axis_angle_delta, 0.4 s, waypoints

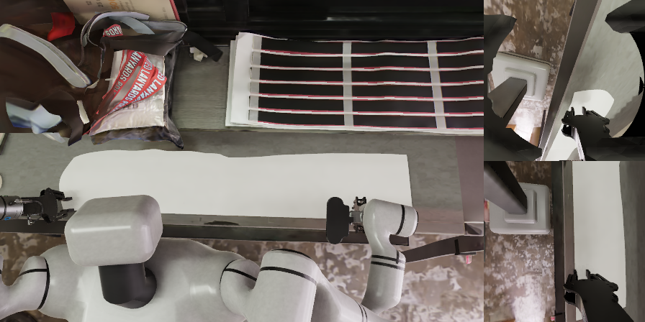R 181 -431 38, 17 -1 -98, 98 -3 17, 28. L 202 336 44, 20 -46 -87, 97 24 9, 27. Camera 4 -201 1147, 28 6 -96, 1 -100 -6

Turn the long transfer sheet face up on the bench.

right position: 0.0 0.0 0.0; rotation: 0.77 0.57 -0.29 0.1; gripper: 2.8
left position: -1.1 -2.3 -0.5; rotation: 0.05 -0.31 -0.95 16.1; gripper: 2.8
